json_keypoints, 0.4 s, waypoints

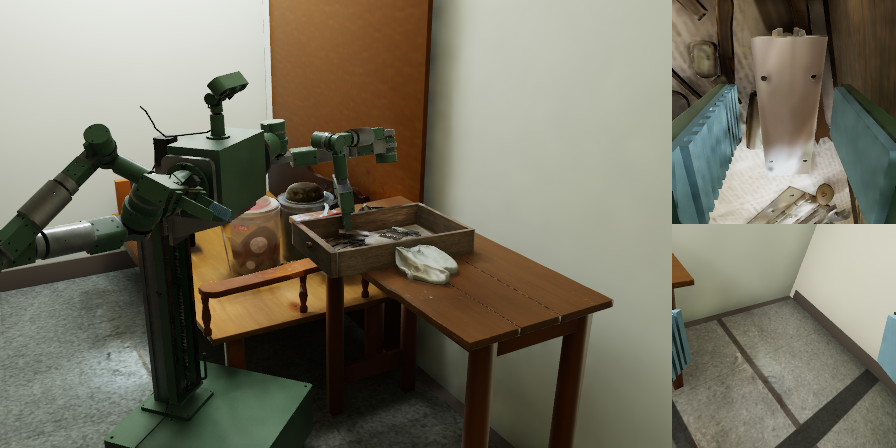R 260 -472 350, 94 0 -35, 10 -95 29, 86. L 284 305 64, 6 16 -99, -47 87 11, 41. Camera 944 -1614 804, -32 88 -34, 94 34 0
{"right": {"points": [147.4, -471.5, 391.5, 254.4, -421.3, 334.6, 265.5, -522.2, 365.1]}, "left": {"points": [276.2, 286.2, 181.9, 269.5, 331.9, 67.1, 298.2, 279.0, 60.3]}}

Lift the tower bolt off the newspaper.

{"right": {"points": [147.3, -471.6, 391.5, 254.4, -421.7, 334.6, 265.3, -522.5, 365.1]}, "left": {"points": [277.5, 290.0, 158.9, 273.1, 331.1, 43.4, 297.7, 286.6, 38.0]}}
